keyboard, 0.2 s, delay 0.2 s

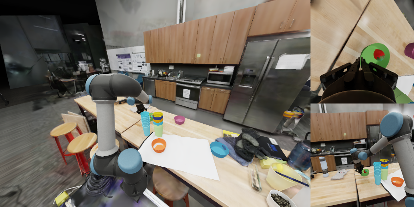R -155 591 917, 25 97 -3, 97 -25 -8, 4. Camera 678, -2 44 90, 100 5 0

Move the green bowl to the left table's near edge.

> a99 f11 s23 q9 x4
